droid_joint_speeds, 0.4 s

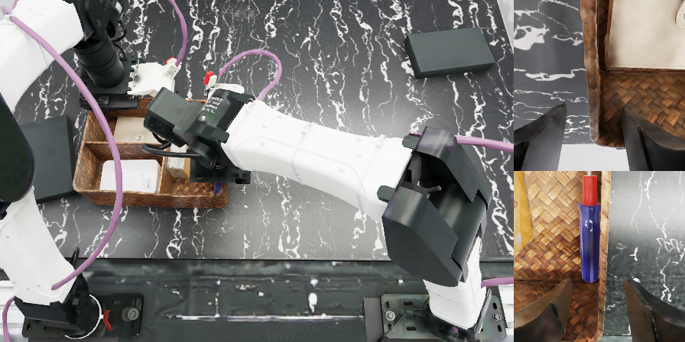R joints 60 120 99 -57 16 59, 237 68 68, 34 3 -94, 0 -100 -4, 46. L joints -8 116 94 -67 -2 83, 389 300 67, 1 2 -100, -100 0 -1, 46. Camera -4 -1 700, 36 1 -93, 0 -100 -1

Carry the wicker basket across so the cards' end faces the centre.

[0.00, 0.00, 0.01, 0.00, 0.00, 0.00, 0.49, 0.00, 0.00, 0.01, 0.00, 0.00, 0.00, 0.49]
